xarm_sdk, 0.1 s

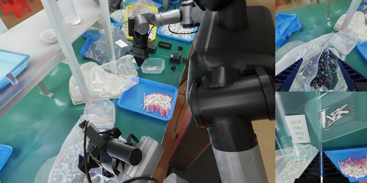R 381 -280 94, 0 1 -100, -100 3 0, 6. L 337 329 234, 77 -20 -61, -27 -96 -2, 103. Camera 99 483 819, 23 -59 -77, -93 -36 0
right.set_servo_cartesian([381.2, -280.2, 93.7, 179.7, 0.3, -91.9])
right.set_gripper_position(48)
left.set_servo_cartesian([337.5, 329.0, 234.5, -177.7, -52.5, -17.4])
left.set_gripper_position(850)

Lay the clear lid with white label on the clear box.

right.set_servo_cartesian([375.9, -285.6, 95.6, 179.8, -0.2, -107.5])
right.set_gripper_position(0)
